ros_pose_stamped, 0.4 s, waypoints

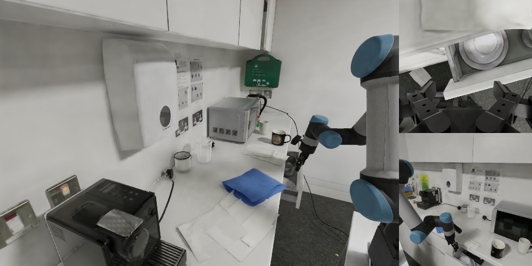R 331 -391 7, 16 -4 -99, -27 -96 0, 85. Camera 412 699 576, 41 -84 -35, -90 -44 -2
pose: {position: {x: 0.3308, y: -0.3906, z: 0.0067}, orientation: {x: 0.987, y: -0.134, z: 0.085, w: 0.011}}
gripper: {position: 0.0849}

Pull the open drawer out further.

pose: {position: {x: 0.3219, y: -0.3935, z: -0.0045}, orientation: {x: 0.988, y: -0.130, z: 0.086, w: 0.010}}
